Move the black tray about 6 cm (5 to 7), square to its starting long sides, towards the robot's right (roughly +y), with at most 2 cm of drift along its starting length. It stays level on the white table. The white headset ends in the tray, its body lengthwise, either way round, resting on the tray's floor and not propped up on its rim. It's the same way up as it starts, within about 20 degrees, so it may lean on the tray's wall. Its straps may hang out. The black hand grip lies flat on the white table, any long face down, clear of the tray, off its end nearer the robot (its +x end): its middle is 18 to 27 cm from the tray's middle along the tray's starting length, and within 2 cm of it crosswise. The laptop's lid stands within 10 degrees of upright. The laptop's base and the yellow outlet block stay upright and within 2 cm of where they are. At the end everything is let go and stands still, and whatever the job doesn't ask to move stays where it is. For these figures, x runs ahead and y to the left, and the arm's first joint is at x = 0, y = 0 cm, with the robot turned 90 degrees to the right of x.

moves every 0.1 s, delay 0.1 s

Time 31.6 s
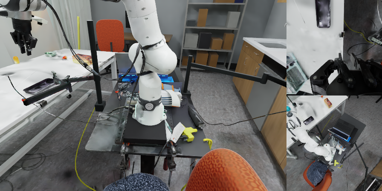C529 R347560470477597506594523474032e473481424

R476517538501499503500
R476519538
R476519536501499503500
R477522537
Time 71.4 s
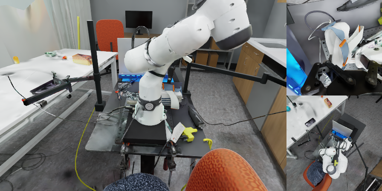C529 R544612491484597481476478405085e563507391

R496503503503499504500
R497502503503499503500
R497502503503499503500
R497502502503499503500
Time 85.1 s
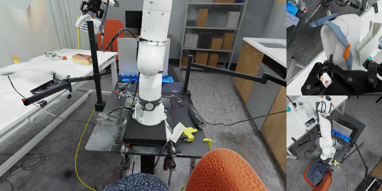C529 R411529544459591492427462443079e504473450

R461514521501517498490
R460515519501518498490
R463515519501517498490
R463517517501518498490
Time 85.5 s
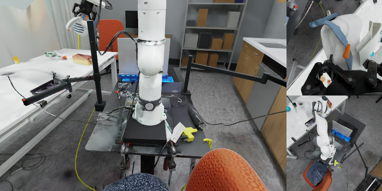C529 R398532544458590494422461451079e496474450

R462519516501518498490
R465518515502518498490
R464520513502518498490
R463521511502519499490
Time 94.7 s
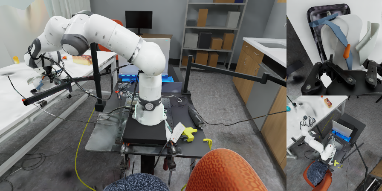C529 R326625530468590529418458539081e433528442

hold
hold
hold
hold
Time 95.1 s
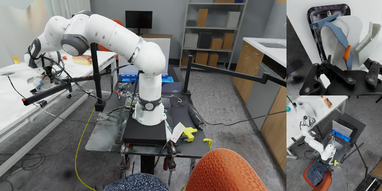C529 R326625530468590529418458539088e433528442

hold
hold
hold
hold
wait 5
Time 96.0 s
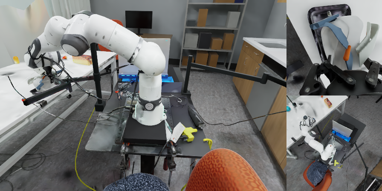C529 R326625530468590529418458539088e433528442

R504491498
R507483495
R512473491
R518466486
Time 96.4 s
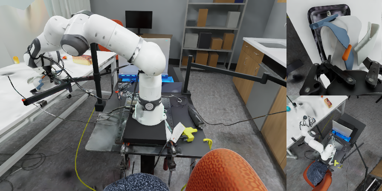C529 R326624530468590530417458538088e433527441

R526454480
R532443476
R537436476496501500500
R540433477495500500500
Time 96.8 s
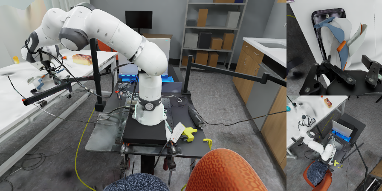C529 R329611528468589532417457536088e436519436

R543435486493499500500
R544437495492498499500
R543439504492496499500
R542440510492495499500
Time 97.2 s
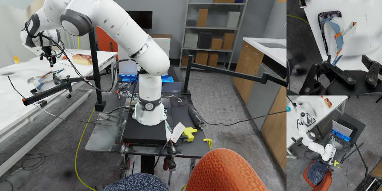C529 R337591527469590530417459538088e444505433

R542443511492494499500
R543447511492493499500
R546453510492492499500
R550458509492492500500
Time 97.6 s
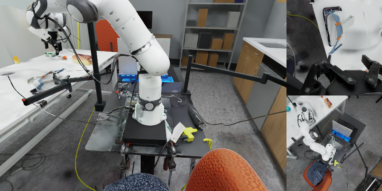C529 R348574533471592525415463537088e453495436

R551467506492492500500
R550474503492493500500
R545481500493493501500
R545486498494493501500
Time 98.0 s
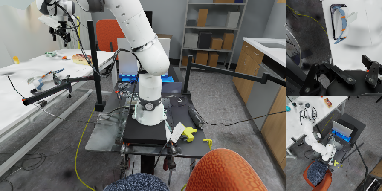C529 R362563539472594519412467536088e462487440

R546489498494493501500
R546490497494493501500
R547490496494493502500
R548490494494493502500
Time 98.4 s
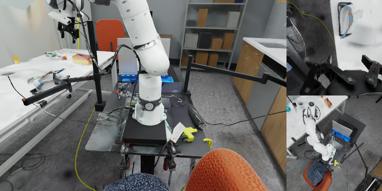C529 R375559542474595514411470534088e470482442

R546491492494493502500
R546493489494493502500
R546494488494492502500
R543496486494492503500
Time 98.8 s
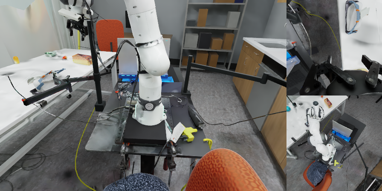C529 R390555545476596511409473533088e481478445

R543498484493492503500
R543500482493492504500
R539501481493492504500
R539502478493493504500
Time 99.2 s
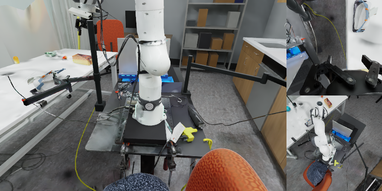C529 R404554546478597507408477530088e494474448

R539503476493493504500
R537503477494494505500e573502515
R537504475494495505500e573505512
R537504472494495505500
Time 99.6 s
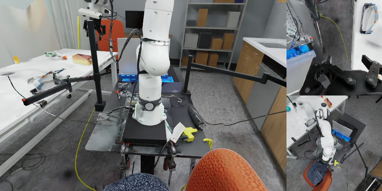C529 R418556544479598501406480527088e509473452

R535505471495495505500
R535506470495495505500
R535507469495496504500
R535507469496496504500
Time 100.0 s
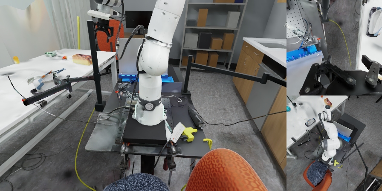C529 R432559540480598496405481524088e524475453

R535508469496496504500
R536508470496495504500
R535508470496495504500
R535508471497494504500
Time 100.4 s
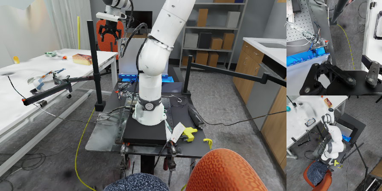C529 R445562535481598491404484524088e536477451

R536508471497494504500
R535508472498493504500
R535508472498493504500
R536508472498492504500
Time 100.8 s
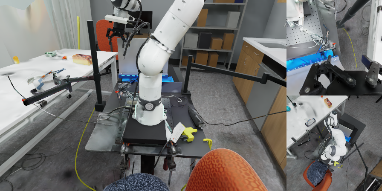C529 R458566529482597487404485523088e547481447

R535508473498492503500
R535508473498492503500
R534509473499493503500
R533509474499493503500
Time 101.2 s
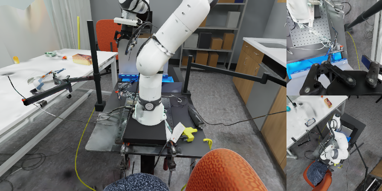C529 R472569524484597482403487520088e555485442

R533510473499493503500
R533510473499493504500
R532510474499493504500
R532511474499493504500
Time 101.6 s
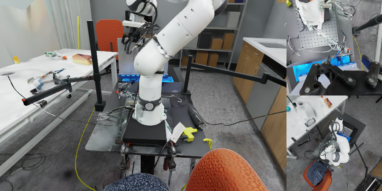C529 R485573518486596478402489517088e561489435

R532512474499492503500
R531513475499492503500
R531514475499493504500
R531515475499493504500
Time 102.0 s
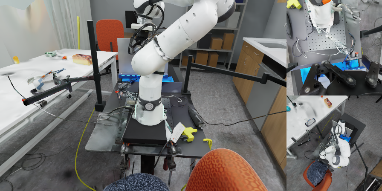C529 R497576512488596474401491514088e565493428

R530514475500493504500
R530515475500493504500
R529515474500493504500e509518466
R528516475500493504500e507517467
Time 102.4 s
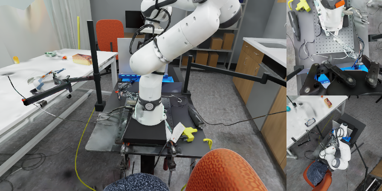C529 R510581506490595470401493511088e568496420

R528517475500493504500
R529517475500493503500
R527517476500493503500
R527517476500493503500
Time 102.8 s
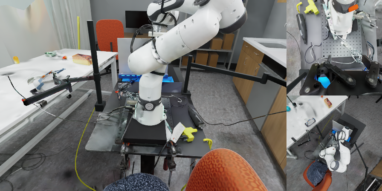C529 R522585499491594466401494509088e568499412

R526518476500493503500
R526518476500493504500
R526518476500493504500
R526519476500493504500
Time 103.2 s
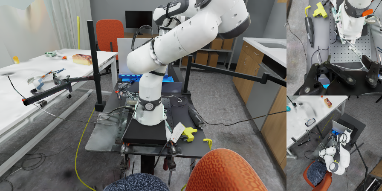C529 R534590492494592462400495506088e568502405

R525518477500493503500
R525519478501493503500
R525519478501493503500
R525519479501493503500
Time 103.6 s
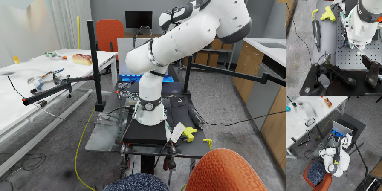C529 R546596484496591459400497503088e567504399

R525519479501493503500
R526519479500493503500
R525519480500493503500
R525520481501492503500
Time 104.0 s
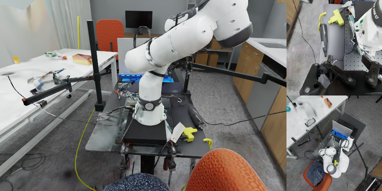C529 R557601477498590456400498500088e564506394

R526520481501492503500
R526519482501493503500
R525521482501493503500
R525523482501493503500
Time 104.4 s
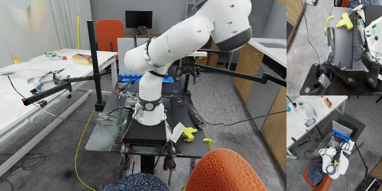C529 R568606469500588453400498497088e563508390

R522522484501493503500
R518526485501494503500
R515529486502494503500
R511530488503495503500
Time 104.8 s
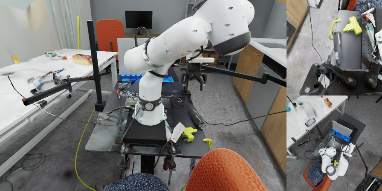C529 R577613461502586449400499494088e562509387

R505523497504495503500
R500521500505495503500
R497520503505495503500
R495520503505495503500
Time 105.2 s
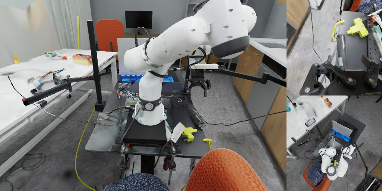C529 R581619456502585448400498493088e562511385

R494519503505495503500
R493517504505495502500
R492515506506496502500
R492514506506496502500
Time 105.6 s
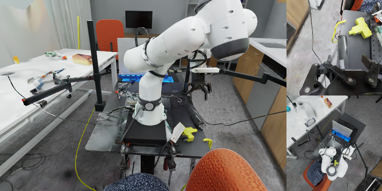C529 R582624453502585448400498493088e562512384

R492513506506496502500
R492513506505496502500
R491512507505496503500
R491510509505495503500
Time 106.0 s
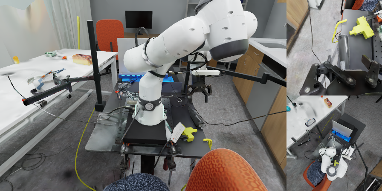C529 R582626451502585448400498493088e562513384

R491507511506495502500
R491505512506495502500
R491505512506495502500
R491504512505496502500
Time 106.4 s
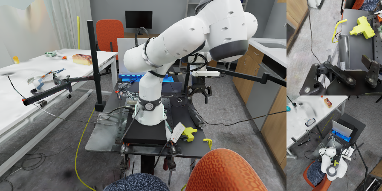C529 R582628451502586448400498493088e562513384

R493503509504496502500
R495502506503497501500
R498500503
hold
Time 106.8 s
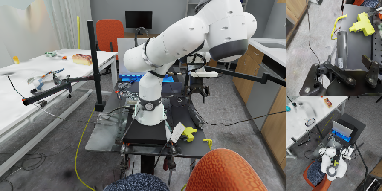C529 R580629454502588452401496489088e561513383

hold
R501498500
hold
hold
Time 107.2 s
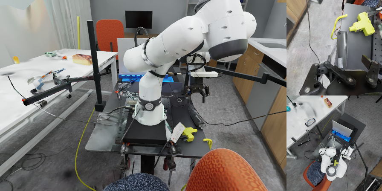C529 R580629454502588452401497489088e561512383

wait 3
R500513493
R500525486500501500500
R499525487
R497527487
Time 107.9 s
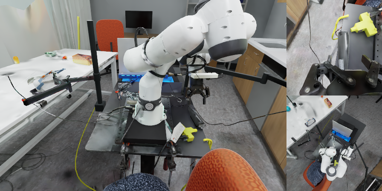C529 R581631452503588452401497488088e561513383

R498526488e504502502
R498521492e504499504
R498521491
R499519492
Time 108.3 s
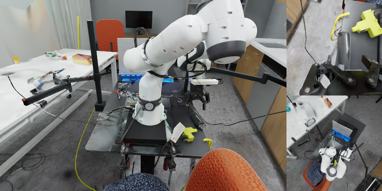C529 R580638448502588452401496489088e561514382

R500518492
R499514495
R499513497e507496510
R500512498e508495512
